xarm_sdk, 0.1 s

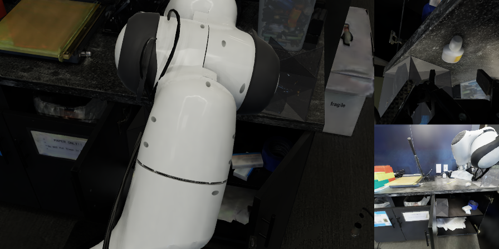R 753 56 457, 49 -50 -72, 74 67 3, 69. Camera -192 -103 1228, 68 18 -71, 26 -97 0
arm.set_servo_cartesian([752.6, 55.6, 456.7, 177.6, 44.3, 130.6])
arm.set_gripper_position(659)

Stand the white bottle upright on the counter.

arm.set_servo_cartesian([758.6, 61.6, 452.6, 177.1, 44.2, 131.1])
arm.set_gripper_position(658)
